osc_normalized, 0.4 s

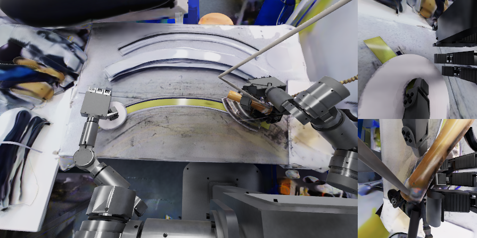R 418 -23 102, -48 5 -88, -73 53 43, 28, tips -62 -68 136, -64 -103 127, -36 -112 120, -6 -89 61. L 420 634 32, -3 15 -99, 89 45 4, 37, tips -56 86 125, -69 146 128, -33 139 122, -11 105 32. Camera 124 260 747, 33 3 -94, 4 -100 -2

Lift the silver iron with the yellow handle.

[0.011, -0.009, -0.033, 0.000, 0.000, 0.000, 1.00, 0.009, 0.003, -0.003, 0.003, 0.008, -0.007, 0.002, 0.006, -0.006, 0.000, 0.000, 0.000, -0.002, 0.003, -0.055, 0.005, -0.004, 0.010, 0.32, -0.003, -0.010, 0.010, 0.004, -0.008, -0.002, -0.029, 0.075, 0.027, 0.000, 0.000, 0.000]
